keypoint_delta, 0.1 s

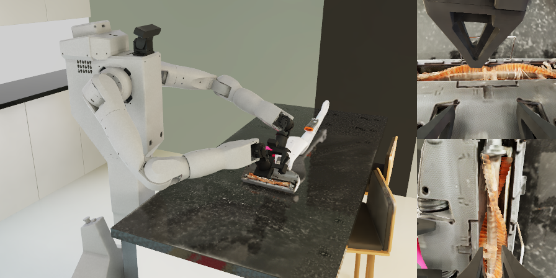R 277 820 1749, 39 80 45, -40 59 -70, 18. L 302 795 1812, -30 82 -49, -85 1 53, 62. Base. Camera 885, 0 34 94, 100 0 0

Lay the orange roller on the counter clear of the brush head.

R500502502499503497503498503 L500502500495500502503500498 B500500500
